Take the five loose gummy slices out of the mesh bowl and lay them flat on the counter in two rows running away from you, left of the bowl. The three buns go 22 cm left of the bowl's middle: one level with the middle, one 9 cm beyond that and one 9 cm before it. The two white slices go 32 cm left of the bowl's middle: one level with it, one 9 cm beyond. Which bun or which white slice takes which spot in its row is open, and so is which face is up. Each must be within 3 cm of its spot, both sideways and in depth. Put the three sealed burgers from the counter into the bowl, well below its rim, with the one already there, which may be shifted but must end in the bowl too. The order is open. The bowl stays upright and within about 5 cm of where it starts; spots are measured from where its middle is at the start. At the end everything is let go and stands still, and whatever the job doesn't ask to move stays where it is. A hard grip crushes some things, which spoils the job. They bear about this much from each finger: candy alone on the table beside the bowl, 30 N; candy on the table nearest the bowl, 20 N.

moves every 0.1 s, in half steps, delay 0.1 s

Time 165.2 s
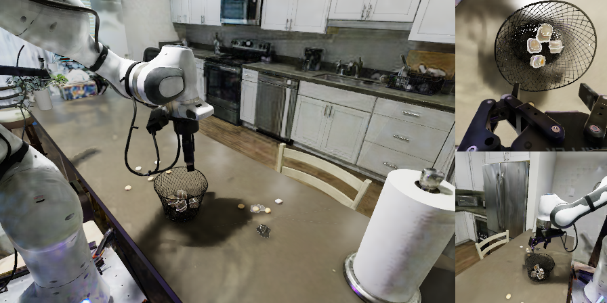C528 R475606422506600501486500599088e401495335

hold
hold
hold
hold
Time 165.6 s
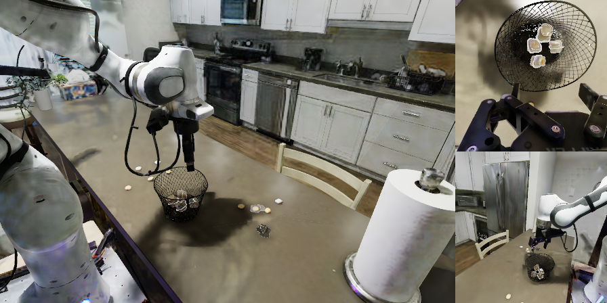C528 R475606422506600501486500599088e401495335

done
